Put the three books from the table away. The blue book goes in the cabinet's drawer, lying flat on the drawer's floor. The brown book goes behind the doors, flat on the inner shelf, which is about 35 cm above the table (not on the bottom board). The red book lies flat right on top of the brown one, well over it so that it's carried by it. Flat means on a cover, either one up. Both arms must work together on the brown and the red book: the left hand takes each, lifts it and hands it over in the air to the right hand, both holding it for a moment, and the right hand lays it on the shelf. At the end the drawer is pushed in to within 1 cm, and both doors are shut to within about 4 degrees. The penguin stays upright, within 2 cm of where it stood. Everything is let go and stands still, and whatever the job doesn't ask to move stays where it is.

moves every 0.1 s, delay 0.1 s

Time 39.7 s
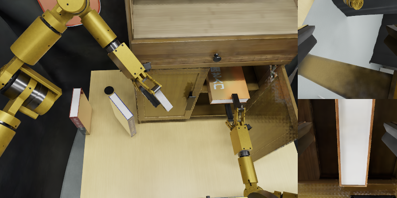C563 R583718360497500600499600500079e647694249 L509664322560559447533421449079e407629329

R500482490
R500463487
R500475491
R500495497
hold
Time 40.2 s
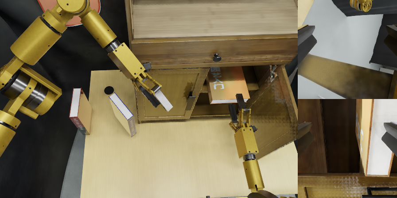C563 R583709356497500600499600500079e649693248 L509664322560559447533421449079e407629329

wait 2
R499502517e497503507
R498503553e489508523
R499496580501501500500e483511535
R502490568e485509531
R503490531503501501500e493504515
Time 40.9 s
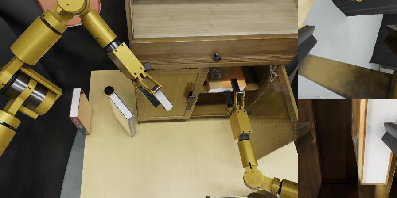C563 R583709381497500600499600500080e646695255 L509664322560559447533421449079e407629329

R501495507
hold
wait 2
R500500499e499501499
R501500495502501498500e498501499
R501500490505501497500e497501499
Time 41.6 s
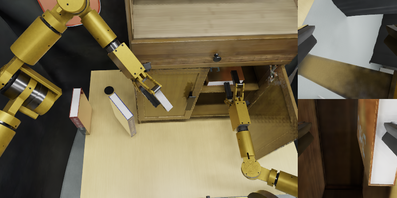C563 R583708382498497600500600503080e644696258 L509664322560559447533421449079e407629329

R498500484507500496500e497501498
R494497477509499494500e497502497
R487494470512497494500e496502496
R479493462513494495500e495502496
R470491454514490496500e496502496
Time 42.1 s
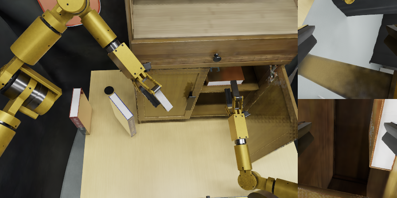C563 R580705370494480598507598521080e643697257 L509664322560559447533421449079e407629329

R463490444515486497500e496502496
R457491434515483498500e495502496
R456494428514480500500e495502496
R456495421512477501500e496502497
R462498420509476502500e497501497
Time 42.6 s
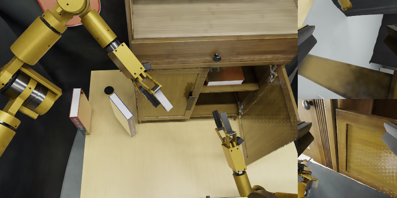C563 R556699330462452579494586550080e640698255 L509664322560559447533421449079e407629329

R469499422507476503500e497501497
R477500427506478503500e496501497
R484500438504481503500e496502498
R490501456502486502500e497501499
R495501475501492502500e498501499
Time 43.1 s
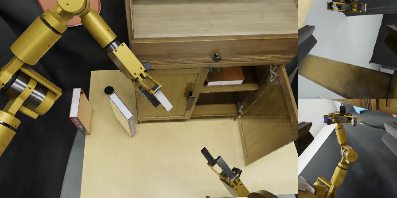C563 R545698295439442554469580551080e639698254 L509664322560559447533421449079e407629329

R499501491e499501499
hold
hold
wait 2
L498503501500499501500e498502500
L493513505501498503500e496506501
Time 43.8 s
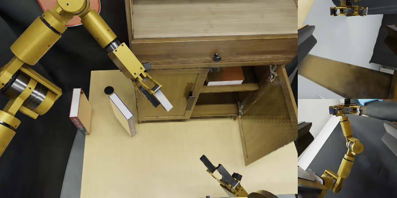C563 R545698292439441553467580551080e639698253 L509664322560560447533421448079e406630330

L485525510502498506500e495511501
L478537514502497509500e493516500
L472545517503495511500e489522500
L464552523504493513500e484527500
L458557526505491514500e482531498
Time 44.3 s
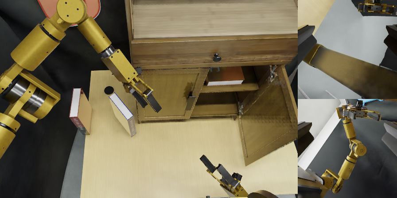C563 R545698292439441553467580551080e639698253 L496684332553573456551432447079e402638329

L452560530506489515500e480534496
L447560532507488516500e479534494
L442559534507486516500e479534492
L438555533507485516500e478535490
L434550533508484516500e477534488
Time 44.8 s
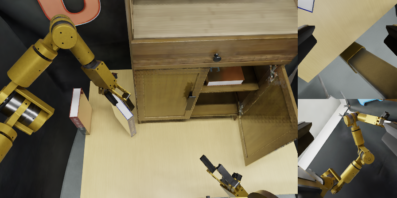C563 R545698292439441553467580551080e639698253 L467715350535591479580459457079e391655326

L433544531509483515500e477532486
L433537527508482514500e476531485
L434531524508483513500e478527484
L436524521509484511500e479525484
L441518516508484510500e480522484
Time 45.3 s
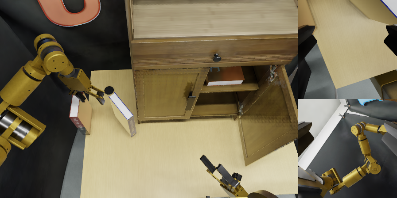C563 R545698292439441553467580551080e639698253 L431732366513599504598488482079e381669319

L449513511506486509500e484517487
L458508509506489507500e488513489
L469505506504492505500e490510491
L483503503502496502500e494505495
L494501501e497503497
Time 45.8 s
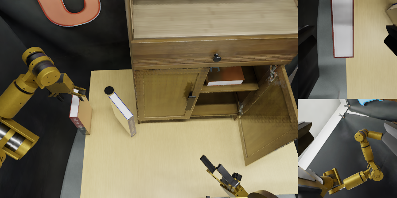C563 R545698292439441553467580551080e639698253 L412736371500599514600500500079e374676314

L498501499
hold
hold
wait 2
L502514505e503504497
L504548515500499499500e508514488
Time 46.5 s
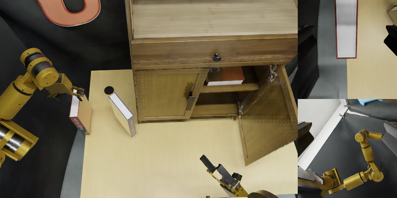C563 R545698292439441553467580551080e639698253 L411738372500599515600500501079e374678312

L499574516e511521481
L494564505498500502500e509518483
L495531497e505507493
L500507497
hold
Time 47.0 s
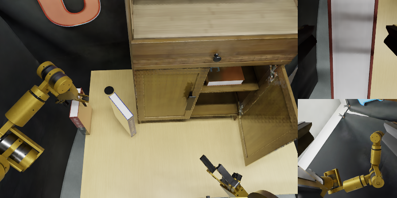C563 R545698292439441553467580551080e639698253 L410762376499599514600501501079e377684307

hold
hold
L501500500500500500460
L502500501500500500460
L503500500500500500460
L502500500500500500460
